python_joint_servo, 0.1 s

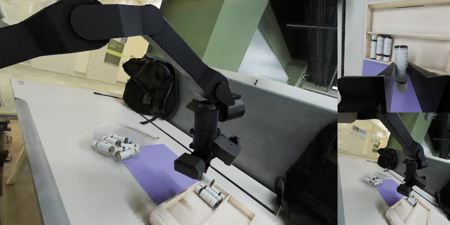R joints -16 142 123 -51 5 65, 536 -171 102, 31 -19 -93, -95 -16 -28, 18. Camera 131 -315 329, 76 61 -24, 65 -68 34
arm.servo_j([-0.281, 2.475, 2.155, -0.895, 0.095, 1.140])
arm.gripper.move(0.018)

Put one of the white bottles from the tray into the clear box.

arm.servo_j([-0.138, 2.432, 2.071, -0.876, 0.061, 0.944])
arm.gripper.move(0.000)
